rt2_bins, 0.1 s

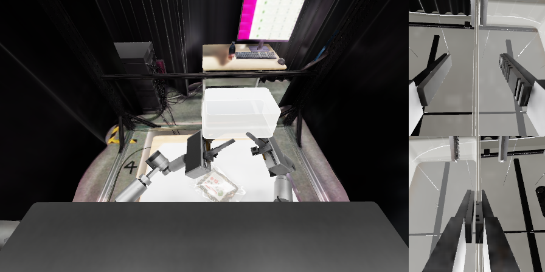R 417 -139 400, 2 74 68, -100 -4 8, 3. L 411 -76 401, 7 -75 66, 100 3 -8, 46. Base. Head 0 52. Camera 143 -1 738, 62 1 -79, 0 -100 -1

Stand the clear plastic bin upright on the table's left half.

0 128 128 128 128 128 128 255 128 128 129 127 128 128 254 128 128 128 128 128
